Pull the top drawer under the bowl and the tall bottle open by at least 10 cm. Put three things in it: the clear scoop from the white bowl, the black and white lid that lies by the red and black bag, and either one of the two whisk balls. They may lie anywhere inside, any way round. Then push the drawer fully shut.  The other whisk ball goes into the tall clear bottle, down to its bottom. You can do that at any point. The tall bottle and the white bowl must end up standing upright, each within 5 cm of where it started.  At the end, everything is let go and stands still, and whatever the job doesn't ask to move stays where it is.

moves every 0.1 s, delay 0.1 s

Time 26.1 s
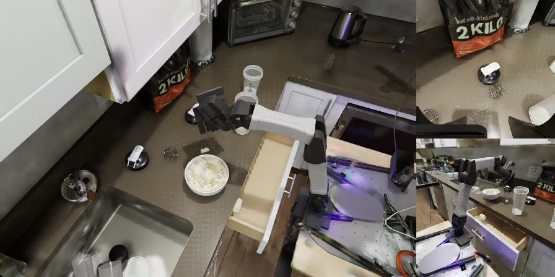C552 R500696427468556576591496541072

R486508544495511505500
R502527530486508502500
R508540520481505502500
R508535510482503503500
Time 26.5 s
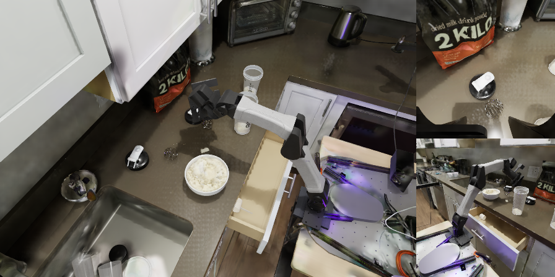C552 R499703442478562576595497530072

R504526505486502504500
R499518499491500502500
R497514497494499501500
R496510497496500501500
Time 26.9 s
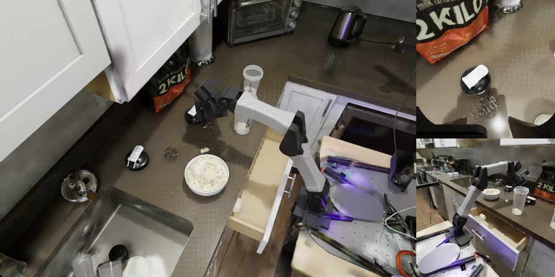C552 R502709444479570568596502528072

R497508499
R498508500
R498507501
R498505501
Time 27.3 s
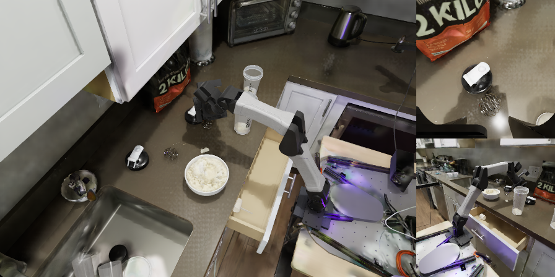C552 R501710444478572566596503528072

R499502501
hold
hold
hold
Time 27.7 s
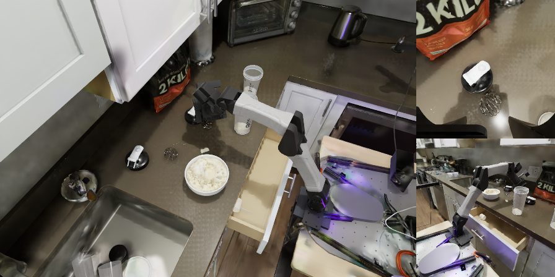C552 R501711444479572566596504527072

hold
R500510504500499499500
R500521507499499497500
R501531510498499495500
R501535512498499494500
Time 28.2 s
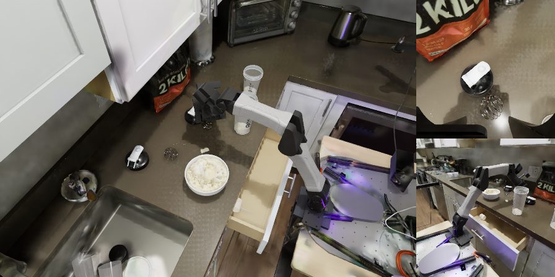C552 R501714445479572566596504527072

R500535513498498495500
R501534513498498495500
R501525511499498496500
R501517510500498497500
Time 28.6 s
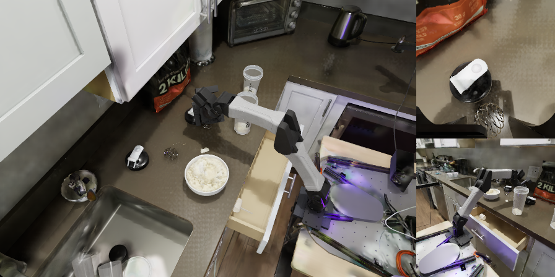C552 R500725450482574564597501526072

R500509505
R501504502
R501503499
R501503499
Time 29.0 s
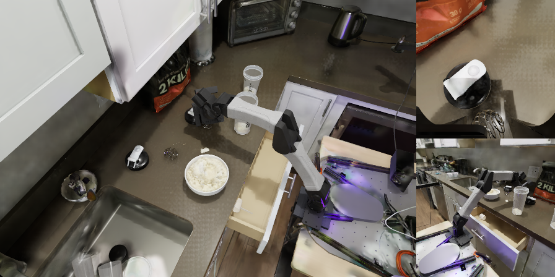C552 R500727452482574564597501526072

R501503499
R501503499500499499466
R501502499500499499466
R500500499500499500479
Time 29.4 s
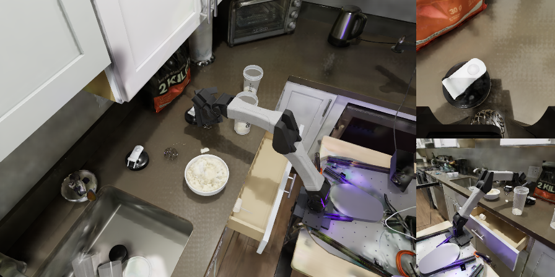C552 R500729452482575564596500527050

hold
hold
hold
hold
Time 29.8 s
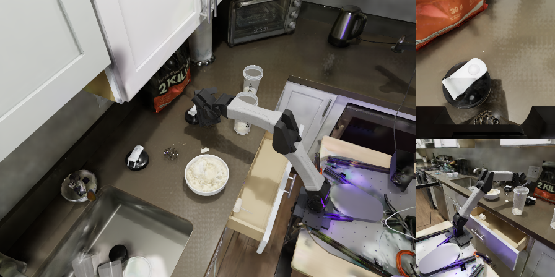C552 R500729453482574564596500527040

hold
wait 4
R501486495503502501500
R502474491507503502500
R498458485513505504500
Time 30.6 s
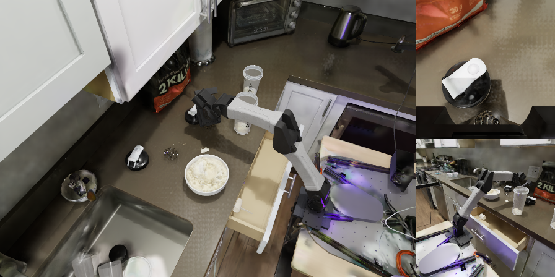C552 R501729452483575564596499527040

R492443479519506506500
R486427475523506509500
R487419474525506510500
R496413483525505510500
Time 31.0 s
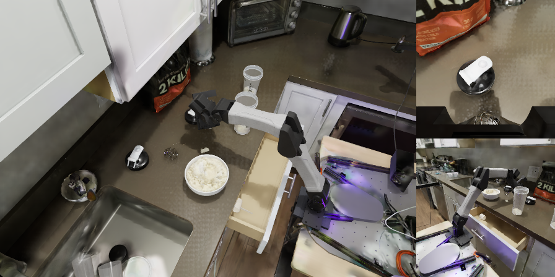C552 R498719443482566573596497526040

R505411490523504509500
R516407505521502508500
R521404516519499507500
R525398524518496507500
